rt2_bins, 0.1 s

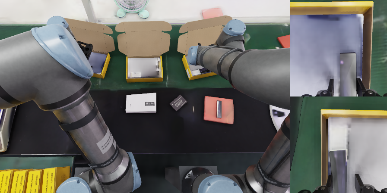R 592 -351 51, 1 0 -100, 97 25 1, 38. L 612 349 50, 0 0 -100, -98 21 0, 38. Camera 105 10 903, 35 -1 -94, -1 -100 1

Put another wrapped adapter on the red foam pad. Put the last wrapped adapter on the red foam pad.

0 128 128 128 128 128 128 154 128 128 128 128 128 128 232
